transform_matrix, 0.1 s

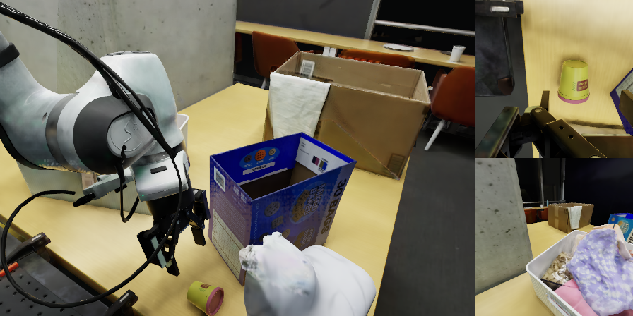R 444 -183 113, 2 -24 -97, 100 7 0, 73. Camera 167 -445 558, 72 44 -53, 55 -83 5
matrix: -0.069 0.997 0.019 0.444 0.969 0.071 -0.238 -0.183 -0.239 0.002 -0.971 0.113; gripper: 0.073

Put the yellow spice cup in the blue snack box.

matrix: -0.061 0.998 0.018 0.446 0.969 0.064 -0.238 -0.191 -0.239 0.003 -0.971 0.069
